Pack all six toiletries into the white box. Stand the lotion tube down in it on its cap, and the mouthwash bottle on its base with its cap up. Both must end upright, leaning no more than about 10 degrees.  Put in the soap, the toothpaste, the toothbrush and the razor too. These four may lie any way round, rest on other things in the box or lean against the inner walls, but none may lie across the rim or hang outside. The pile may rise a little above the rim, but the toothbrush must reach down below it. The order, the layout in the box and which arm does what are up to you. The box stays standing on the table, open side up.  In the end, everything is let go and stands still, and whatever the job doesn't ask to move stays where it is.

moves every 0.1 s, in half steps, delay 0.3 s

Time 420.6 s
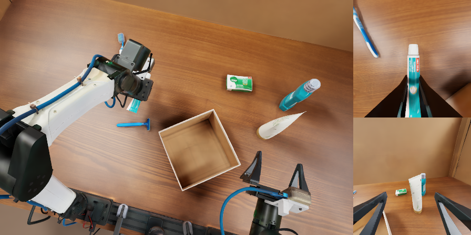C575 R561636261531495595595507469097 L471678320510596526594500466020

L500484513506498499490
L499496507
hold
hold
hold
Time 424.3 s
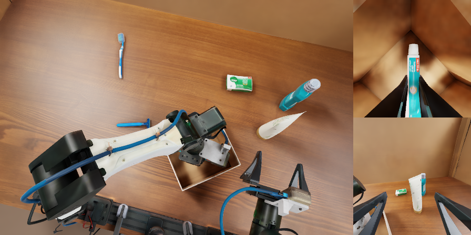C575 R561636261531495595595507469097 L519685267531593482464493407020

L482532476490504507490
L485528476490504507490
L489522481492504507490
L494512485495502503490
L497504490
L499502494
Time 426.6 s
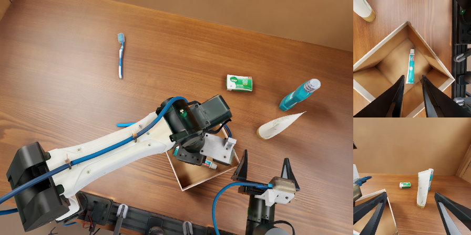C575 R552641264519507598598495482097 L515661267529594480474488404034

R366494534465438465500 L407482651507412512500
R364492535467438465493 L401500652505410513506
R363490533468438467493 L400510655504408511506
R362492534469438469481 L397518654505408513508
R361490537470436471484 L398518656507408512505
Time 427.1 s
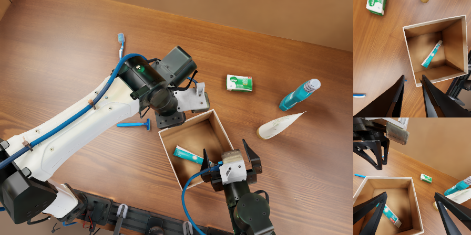C575 R527646271486539591593475526095 L499654293529596497524490404035

R361492537470436471477 L395518655507408512507
R358492536470434471484 L391518655507406512505
R359498538471434472482 L389520651507406512500
R361504541471432472489 L384520647507406512500
R370520546472434474494 L385522640507410512500
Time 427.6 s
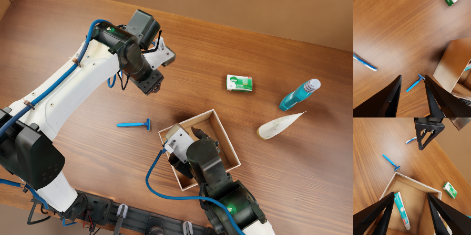C575 R502652277469572562567470568063 L479661320520598509573491432047

R375530550472434474500 L383526636507412512500
R389546547473438476500 L393530622507422512500
R397556549474440478500 L403534610507432512500
R414560542479450482500 L425536584507450510500
R423560539484458488500 L441540566507464510500
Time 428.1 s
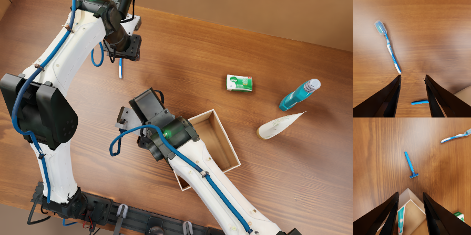C575 R479661286473593524528484595048 L461668348508598516598495480048

R450554529489470492500 L459532534502480508500
R469548526494482497500 L471524514499490507500
R482526517497490499500 L475506509501492506500
R487508509499494503500 L476498511503492505500
R488496507500496504500 L476498511503492505500
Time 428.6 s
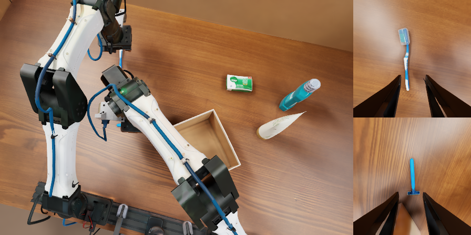C575 R466676294484599502502499600048 L452679359502599515600498503048

R489494506 L476498511503492505500
R489494506 L476498511503494505500
R489498504 L476498511503494505500
R490500503 L478498510503494505500
R495504498 L482498510505494504500
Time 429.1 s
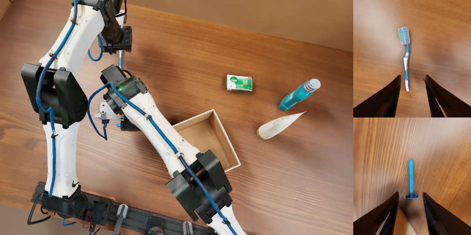C575 R465678295485599501500499600048 L452679359502599515600498503048

R497504499 L489496508505496504500
L496496505
hold
hold
hold
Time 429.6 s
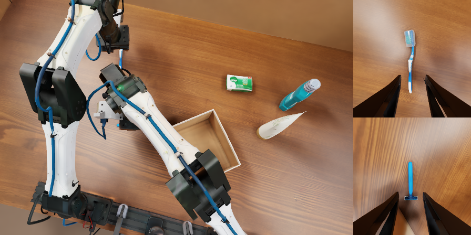C575 R464678295484599500499500600048 L450680360500599516600499506048

hold
hold
L501498497
L501498497
R507530492498500496500 L500498496
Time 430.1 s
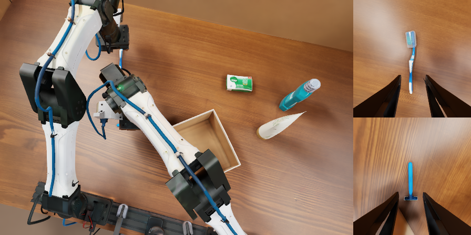C575 R464678295483599500499500600048 L449680360499599517600500506048

R511560483494500494500 L501498497
R514580479492500493500 L502494499
R514582479492500493500 L503492501
R501556490498500496500 L503492501
R496534497500500500500 L501492502
R496518497 L500492500
R501514493 L501492502
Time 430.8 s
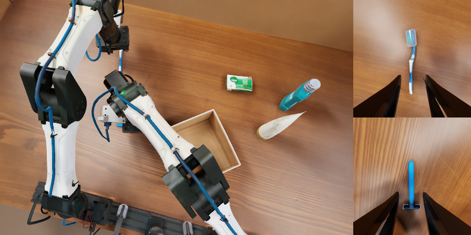C575 R465687294484599499499501600048 L449680360499599516600500506048

R503514489 L500492500
R503514489 L501492502
R503514489 L500492500
R503512489 L501492502
R501506493 L500492500
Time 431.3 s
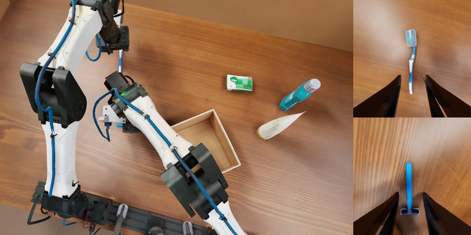C575 R464689295483599500499500600048 L449680360499599516600500506048

R500502496 L500496500
R498502496
hold
L502504499
L502504499
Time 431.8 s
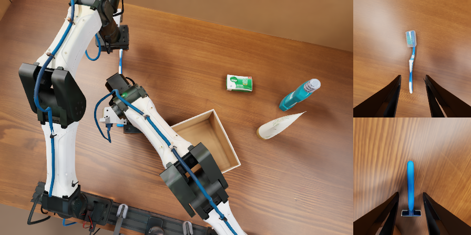C575 R464690295484599499499501600048 L449679360499599517600500506048

hold
L500504500
L500504500
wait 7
R501502497500498500460
R501502497500498500460
R502502492498498496474
R502502492496500497491
R502502495497500499492
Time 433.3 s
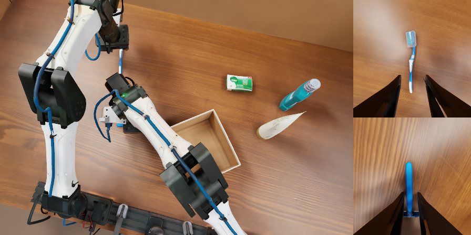C575 R464690295483599501499499600018 L449679360499599517600500506048

R502500495499500498492
R502500495499500498492
R494474506504500503492
R485448515511500508492
R487428514511500508492
R489410513511500508492
R498414513505500504492
R499418514505502504492
R494430522508502507492
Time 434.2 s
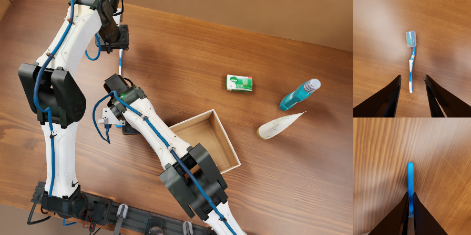C575 R464690293485599499498501600009 L449679360499599517600500506048

R493446524511502508492
R491450525512502509492 L499504498
R491452525511502508492 L499504498
R491452525511502508492 L499504498
R490452528512502509492 L501504497
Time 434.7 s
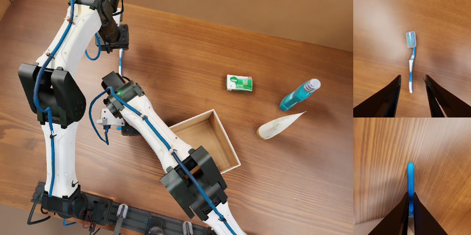C575 R465685291488599495497505600009 L449679360499599517600500506048

R494462522511502508492 L501504497
R499470514507502505492 L499504498
R500472512506502503492 L499504498
R500476512506502503492
R501486506 L501504497
R502496504
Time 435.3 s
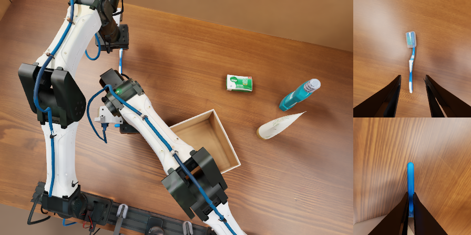C575 R464682293486599497497503600009 L449679360499599517600500506048

R503504501
R503506501
R503506501
R503506501
R503506501
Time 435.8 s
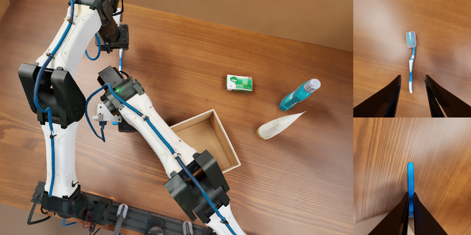C575 R463679294484599499497500600009 L449679360499599517600500506048

R503506501
R502506499
R502506499
R502506499
R504506498
R504506498
R504506498
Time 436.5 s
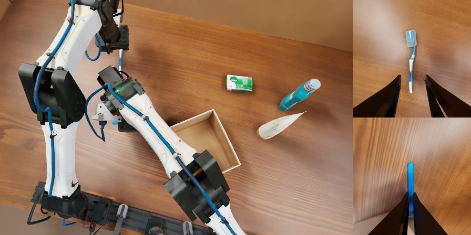C575 R463679294484599500498500600009 L449679360499599516600500506048

R503506496
R503506496
R522480515497502504492
R540454535499504507492
R557416546500508509492
R557382551506510511492
R556380528508512507492
R560392506508516502492
R578422467498518496492
R595442439492522493492
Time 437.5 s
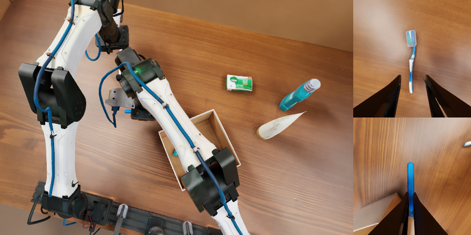C575 R476668301485599499507502600009 L449679360499599516600500506048

R615466410485526492492
R623484399485528492492
R618496399485528494492
R613500402488528495492
R595512414490524494492
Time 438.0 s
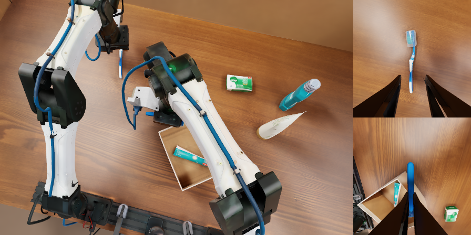C575 R495656290488599495522507597009 L449679360499599516600500506048

R580520425491522496492
R555538447494516497492
R538550461494510497492
R520572473490504499492
R510588481487502498492
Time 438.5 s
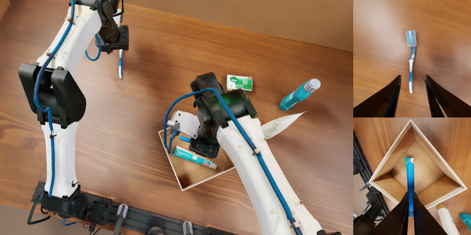C575 R517658271490599490539513591009 L449679360499599516600500506048

R505588484490498499492
R502588483490496499492
R504588482487496498492
R502588483487496498492
R487560493496492502492
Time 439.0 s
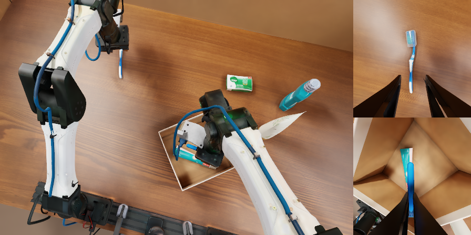C575 R521672268490599490543514589009 L449679360499599516600500506048

R472532504504490507492
R475512504504490507492
R479508495498492505492
R484508488495492503492
R485508490495492503492
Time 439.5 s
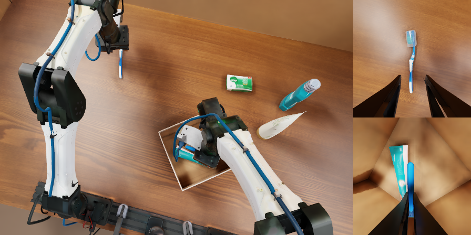C575 R521683269490599492543512590009 L449679360499599516600500506048

R485508490495492503492
R488508491495494503492
R489508492495494503492
R493508492495496503492
R496508493
R498504496
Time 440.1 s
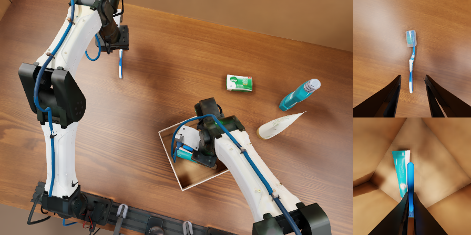C575 R519683269489599492540512591009 L449679360499599516600500506048

hold
hold
hold
hold
R500500500500500500516 L493528492496500500500
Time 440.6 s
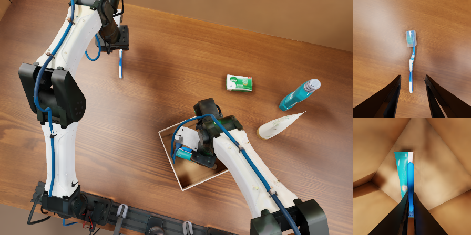C575 R518684268488599490539514591009 L449679360499599516600500506048

R501500502500500500516 L490558485491500500500
R500500500500500500512 L489568483490502503500
L489564492495504503500
L492542507500502500500
L494526515502498499500
L493518513
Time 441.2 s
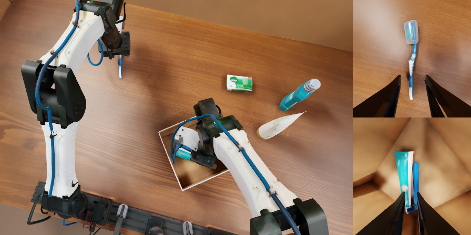C575 R518684268488599490539514591023 L449687359498599515600501506048

L493518508
L494518506
L494516506
L494516506
L494516506
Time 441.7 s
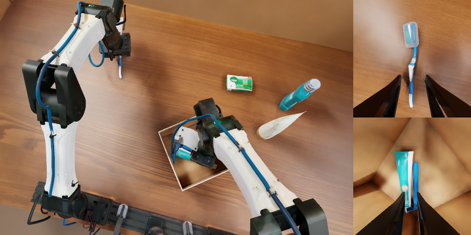C575 R518684268488599490539514591023 L449689360499599517600500506048

L494514506
L497504506
L501496506
L500496504
hold
hold
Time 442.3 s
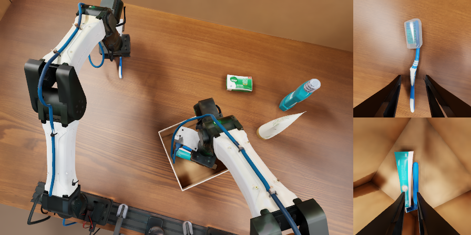C575 R518684268488599490539514591023 L448691360498599515600501507048

hold
R498456513507500501500 L502500499500500500460
R494412526515500503500 L502500499500500500460
R493376533519498506500 L502500499500500500473
R493356538523496505500 L502500499500500500490
